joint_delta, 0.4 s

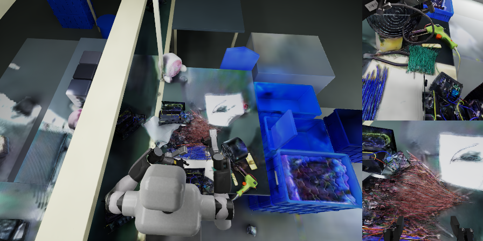R joints -9 13 2 -126 9 61 6, 464 -215 167, 80 13 -59, 17 -99 1, 70. L joints -8 22 37 -115 4 54 -62, 265 -85 119, -6 -76 -64, -96 -12 24, 43. Camera -84 -41 1376, 49 1 -87, 6 -100 2

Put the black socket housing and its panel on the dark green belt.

L504477535543502470537481
